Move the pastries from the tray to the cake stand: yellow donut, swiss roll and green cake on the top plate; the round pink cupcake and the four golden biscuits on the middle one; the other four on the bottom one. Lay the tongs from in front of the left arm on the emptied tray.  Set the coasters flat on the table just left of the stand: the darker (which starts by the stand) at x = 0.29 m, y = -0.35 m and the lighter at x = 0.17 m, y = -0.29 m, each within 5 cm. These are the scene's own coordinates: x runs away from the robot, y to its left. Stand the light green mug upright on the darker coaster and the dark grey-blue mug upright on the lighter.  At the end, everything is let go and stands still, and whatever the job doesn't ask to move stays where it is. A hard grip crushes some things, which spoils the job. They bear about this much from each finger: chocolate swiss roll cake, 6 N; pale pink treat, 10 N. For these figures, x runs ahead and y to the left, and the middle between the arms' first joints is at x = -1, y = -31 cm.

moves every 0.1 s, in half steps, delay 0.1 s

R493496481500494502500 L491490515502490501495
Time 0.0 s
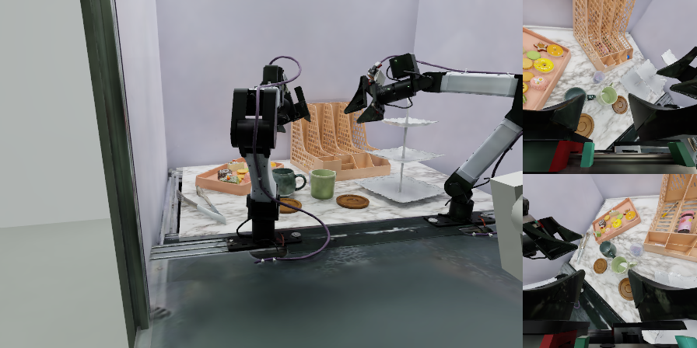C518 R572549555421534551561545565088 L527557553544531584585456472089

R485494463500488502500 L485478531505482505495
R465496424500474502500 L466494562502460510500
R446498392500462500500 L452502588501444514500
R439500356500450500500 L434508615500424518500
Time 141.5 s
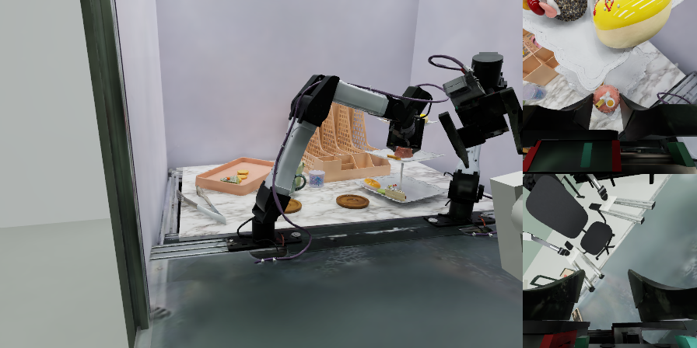C518 R610549422461534415427545551088 L617578547539545580590499456051

L500500498498498500514
L500500498498498500514
L500500500500498500512
hold
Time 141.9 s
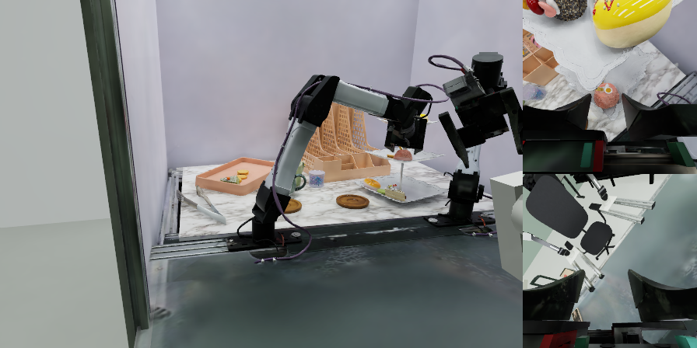C518 R610549422461534415427545551088 L617578547539545580590499456063

hold
hold
hold
hold
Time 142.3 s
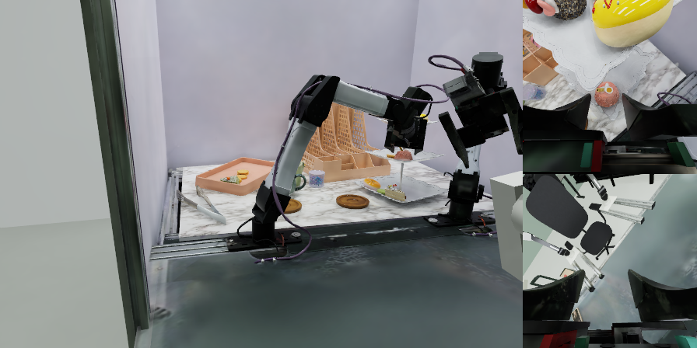C518 R610549422461534415427545551088 L617578547539546580590499456063

hold
L498496500
L500494500
L500494500
L500494500
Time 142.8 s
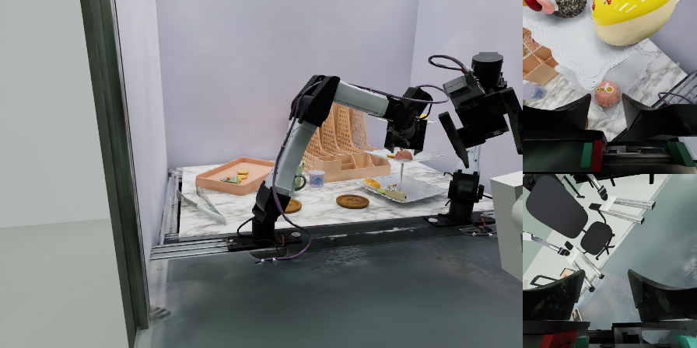C518 R610549422461534415427545551088 L617578547539546580590499457063

L500494500
L500494500
L500494500
L502494500
L502494500
L502496500
L500496500
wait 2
L488446486503500489500
L477396473507500480500
L465390459506500482500
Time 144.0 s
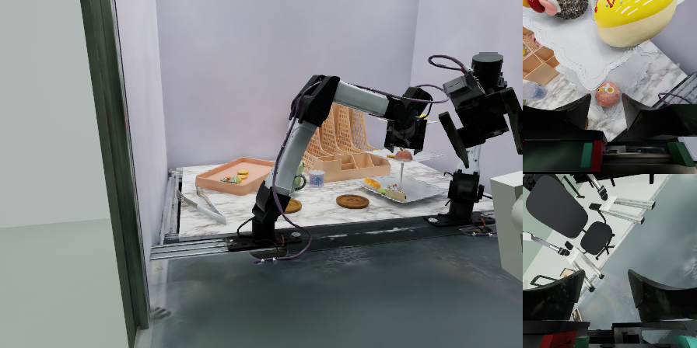C518 R610549422461534415427545551088 L616578547538546580590499457063

L458392447504500484500
L453420425502502491500
L449460410
L433496414496500507500
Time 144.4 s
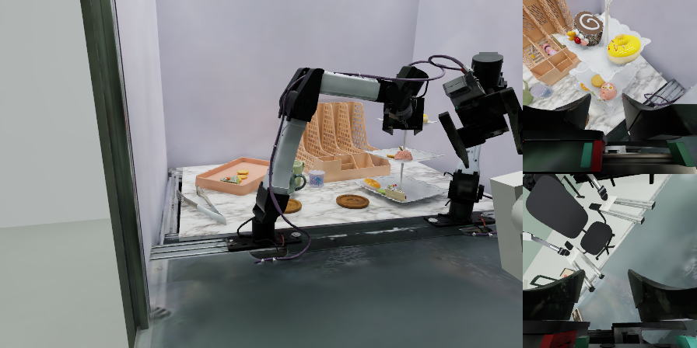C518 R610549422461534415427545551088 L612560540543538582590491457063

L417514424494496510500
L394526473496490509500
L380530515498486509500
L362538557502482508500
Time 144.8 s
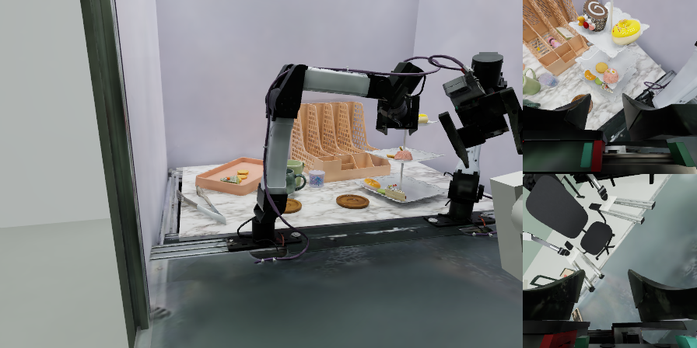C518 R610549422461534415427545551088 L602559530542541581590492458063

L352540586503480505500
L348544600505480505500
L355542598505486505500
L365538594507492502500
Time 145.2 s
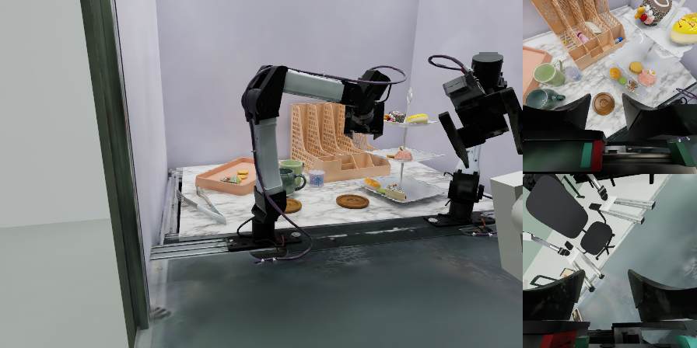C518 R610549422461534415427545551088 L577565543527541587596496473063

L370538592507494502500
L373552595503496505500
L380564598500498508500
L380562598501500506500
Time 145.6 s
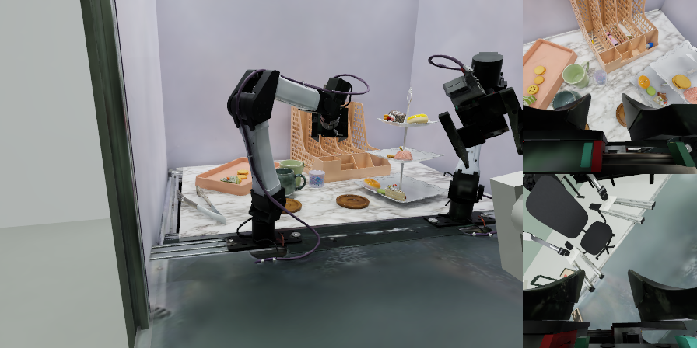C518 R610549422461534415427545551088 L552571560514541590599497486063

L378554596503500503500
L379530602509502502500
L383508610513502501500
L383508610515502500500
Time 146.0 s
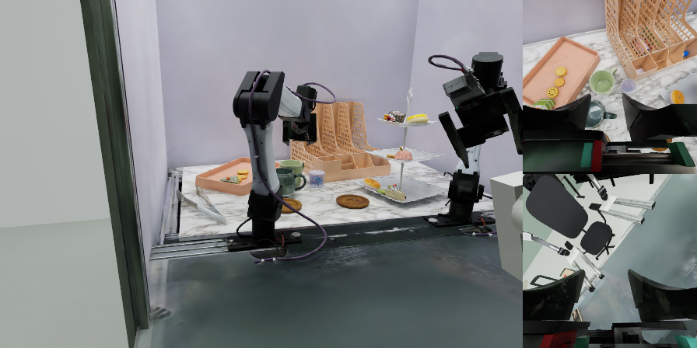C518 R610549422461534415427545551088 L531577574504541591600499496063

L381512610513502501500
L380506612515502500500
L378500615517502502500
L381496610519502501500
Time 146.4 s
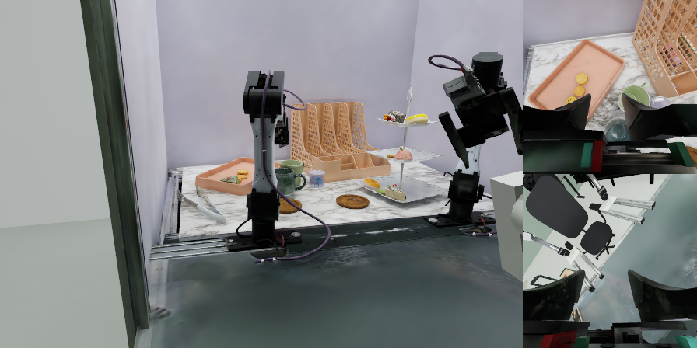C518 R610549422461534415427545551088 L504584591493541591600499508063

L384496607517502504500
L402504595516504504500
L416510583516504504500
L451544551509508502500
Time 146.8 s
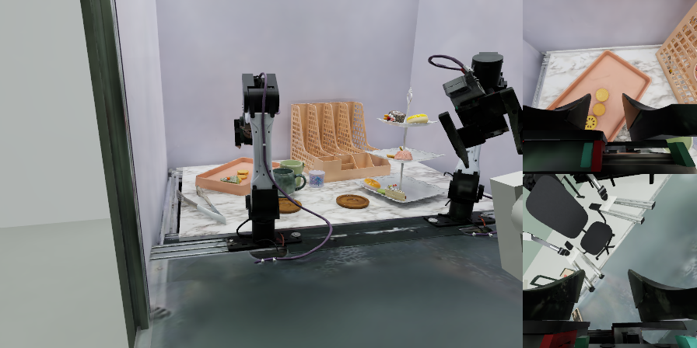C518 R610549422461534415427545551088 L483587606486538591599498515063

L477576524504510501500
L499568511502512501500
L507554504505512503500
L508532500505510503500
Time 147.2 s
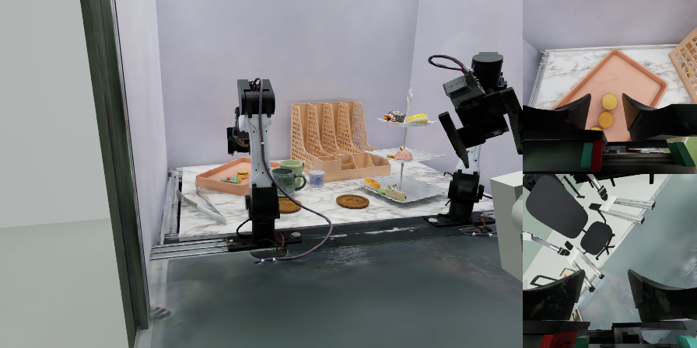C518 R610549422461534415427545551088 L477597610486538591599498516063

L508516498505510503500
L507512496503510503500
L507514496502510501500
L509516494500510502500
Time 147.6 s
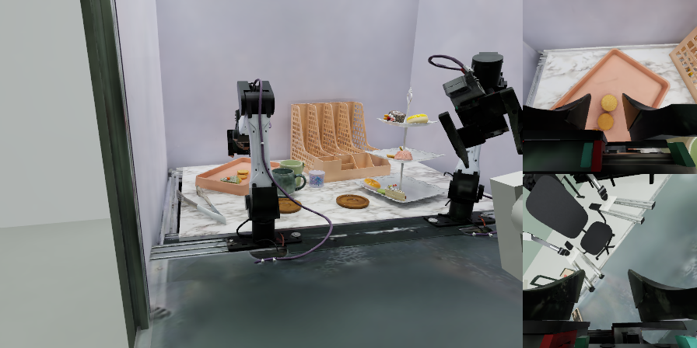C518 R610549422461534415427545551088 L477598611486537592599498516063

L507518494500508502500
L506518492499508502500
L503512495
L500506498
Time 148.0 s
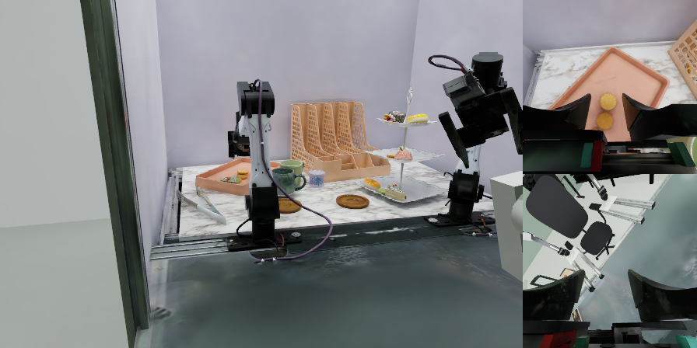C518 R610549422461534415427545551088 L478599610489536592599498513063

hold
hold
L502504500
L502504500
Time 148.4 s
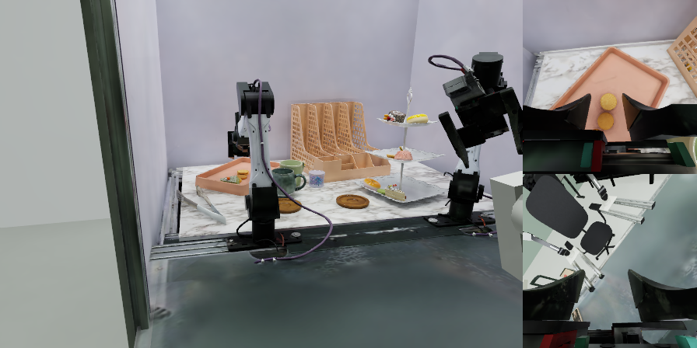C518 R610549422461534415427545551088 L478599610490536593599499511063

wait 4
L502516500
L502532500
L504556499
L506570500
L507564502
L503550505506498500500
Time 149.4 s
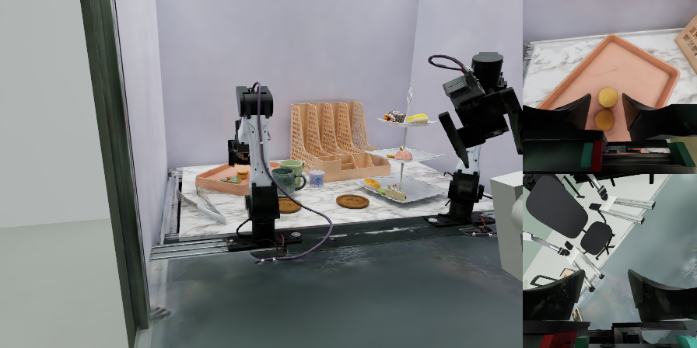C518 R610549422461534415427545551088 L479610609490539591599499511063

L500522510510498500500
L501502512513498501500
L502500508506498500500
L503500503
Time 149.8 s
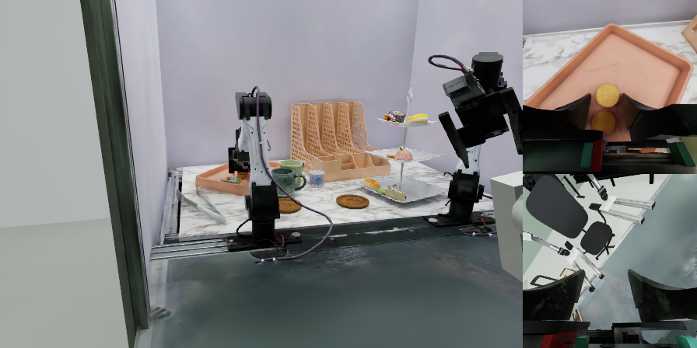C518 R610549422461534415427545551088 L478615610490537592599499511063

hold
hold
L502500501501498498462
L502500501501498498462
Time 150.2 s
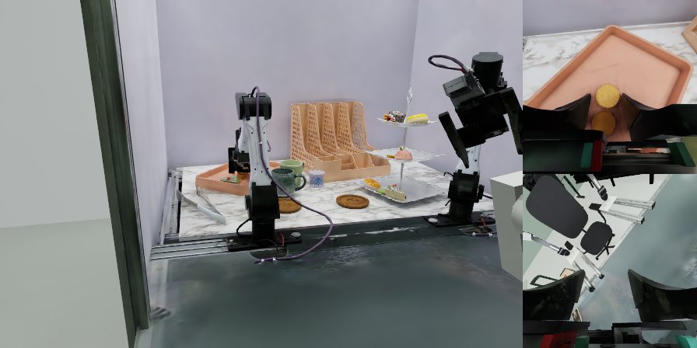C518 R610549422461534415427545551088 L478615610490536593599499511059

L504502501500498498472
L504500501500500500481
L504500501500500500481
L504500499500500498481
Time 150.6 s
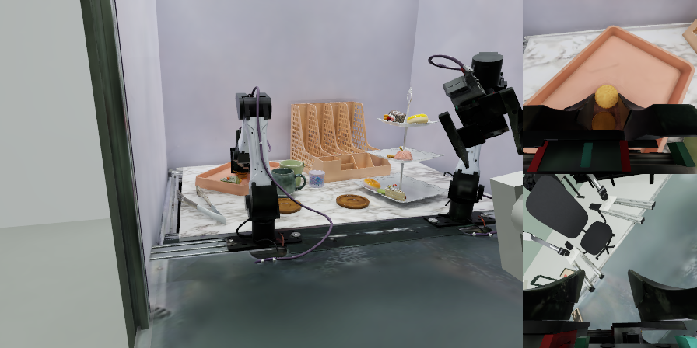C518 R610549422461534415427545551088 L478615610489536593599499512045

hold
hold
hold
hold
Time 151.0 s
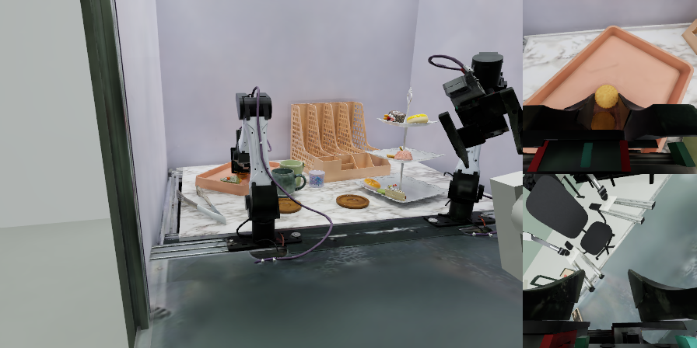C518 R610549422461534415427545551088 L478615610489536593599499513045

L500422510513502503490
L497344521526502504490
L501310514526504504490
L505282511526504504490
L534312496519520503490
L564368476508534500490
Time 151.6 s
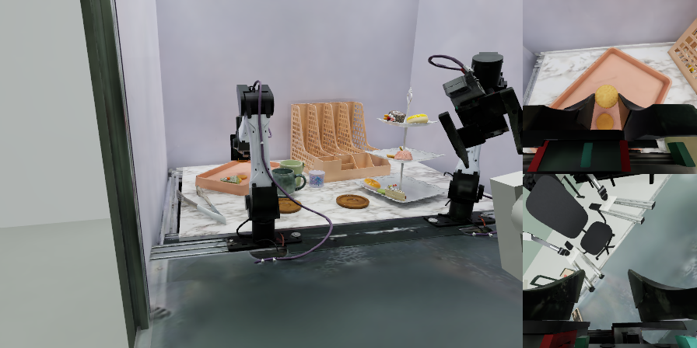C518 R610549422461534415427545551088 L478597611489529595599499512045

L613414457500558500490
L648432451498576500490
L679438447502588501490
L694436443507592502490
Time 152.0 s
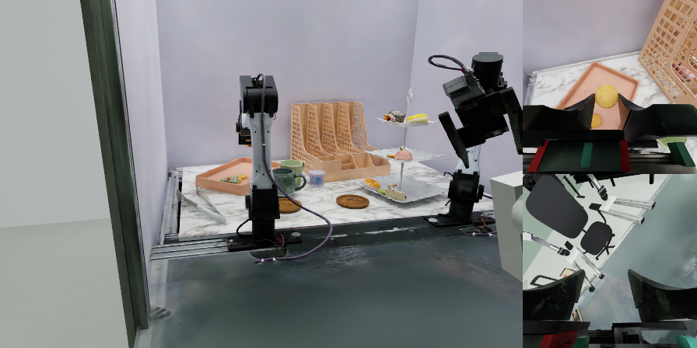C518 R610549422461534415427545551088 L492583607511527596599496490045

L700462450506594500490
L701488454504594501490
L696484451506594500490
L694472450510592500490
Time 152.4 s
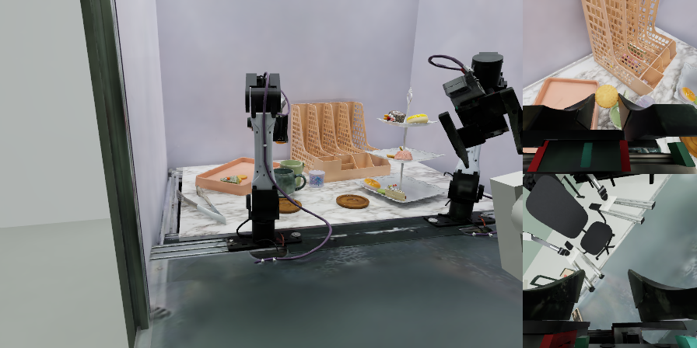C518 R610549422461534415427545551088 L518580602546525585589494454045

L691454448514592497490
L690436444517592496490
L688434443519592495490
L684440438519592493490
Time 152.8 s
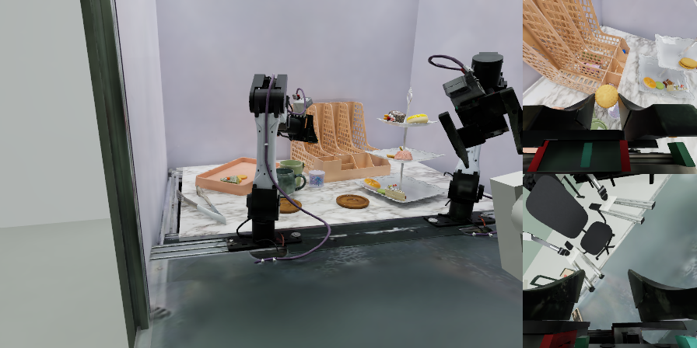C518 R610549422461534415427545551088 L551578595581522554557494418045

L680450435515588494490
L675456432513586495490
L659468444511570495490
L647478453509554496490
